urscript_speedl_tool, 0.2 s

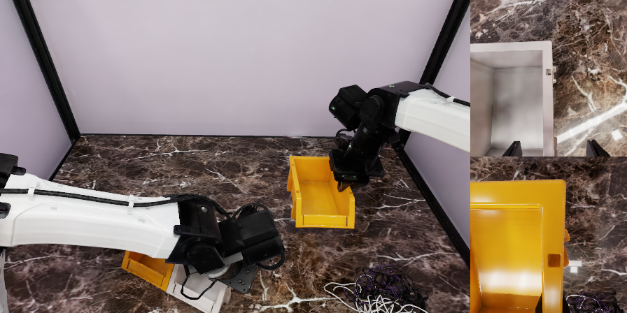R 248 505 503, -7 99 15, 100 7 -1, 9. L 5 559 338, 17 87 46, 90 5 -43, 51. Camera 671, 1 64 77, 100 -1 0

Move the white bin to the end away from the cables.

speedl(in_tool([0.002, -0.001, 0.000, 0.00, 0.00, 0.00]), a=5) # right
rq_move(255) # right
speedl(in_tool([0.003, 0.002, 0.125, 0.00, 0.00, 0.00]), a=5) # left
rq_move(122) # left
